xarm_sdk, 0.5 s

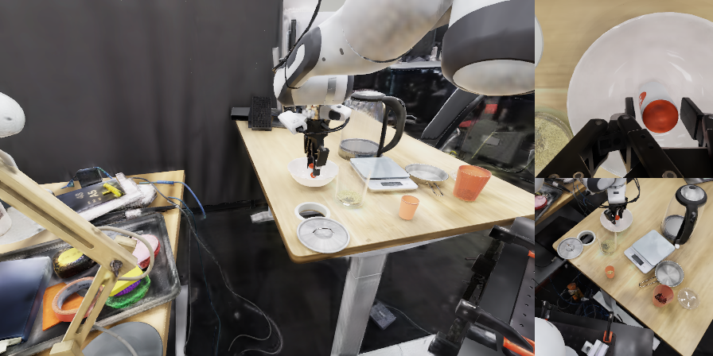R 661 -54 44, 0 0 -100, 87 -49 0, 48. Camera 216 540 411, 65 -59 -48, -67 -74 -1
arm.set_servo_cartesian([661.1, -53.9, 43.7, -179.9, 0.2, 60.6])
arm.set_gripper_position(461)

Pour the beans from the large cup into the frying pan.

arm.set_servo_cartesian([639.9, -71.5, 147.1, -179.8, -10.9, 70.9])
arm.set_gripper_position(848)
